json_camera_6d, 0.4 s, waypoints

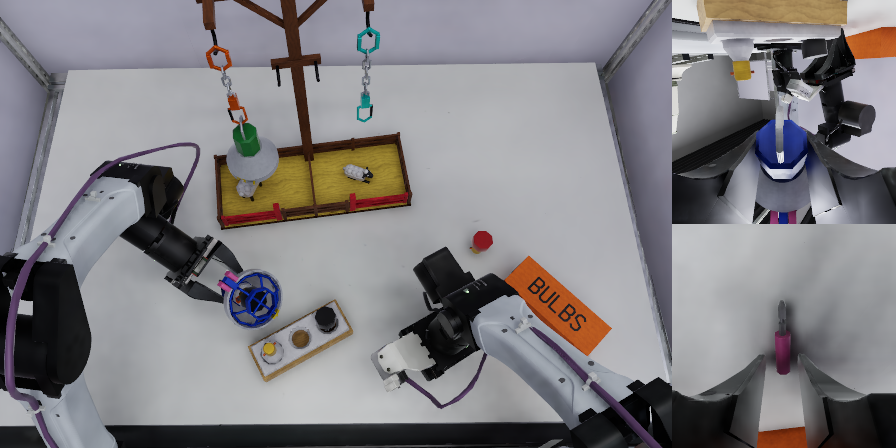R 174 195 865, -19 48 86, -50 -80 33, 30. L -146 103 794, 72 59 38, 53 -81 26, 36. Camera 899, -2 -37 -93
{"right": {"position": [0.174, 0.195, 0.865], "rotation": [-0.844, 0.366, -0.392, -0.501, -0.799, 0.334], "gripper": 0.030}, "left": {"position": [-0.146, 0.103, 0.794], "rotation": [-0.459, -0.014, 0.888, 0.527, -0.810, 0.259], "gripper": 0.036}}

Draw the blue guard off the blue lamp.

{"right": {"position": [0.143, 0.168, 0.798], "rotation": [-0.894, 0.294, -0.339, -0.398, -0.869, 0.295], "gripper": 0.036}, "left": {"position": [-0.146, 0.102, 0.794], "rotation": [-0.460, -0.015, 0.888, 0.526, -0.811, 0.259], "gripper": 0.000}}
